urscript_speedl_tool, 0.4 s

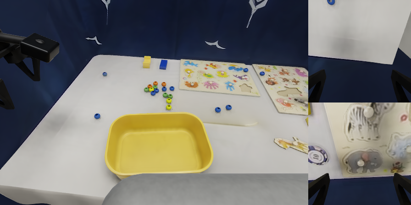R 592 334 341, 13 99 -2, 19 -1 98, 89. L -279 210 243, 0 100 -4, 0 -4 -100, 90. Base. Camera 390, 0 72 70, 100 0 0

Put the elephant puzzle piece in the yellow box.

speedl(in_tool([-0.003, -0.002, 0.003, 0.00, -0.01, -0.01]), a=5) # right
rq_move(115) # right
speedl(in_tool([0.000, 0.000, 0.000, 0.00, 0.00, 0.00]), a=5) # left
rq_move(1) # left
set_base([0.000, 0.000, 0.000])
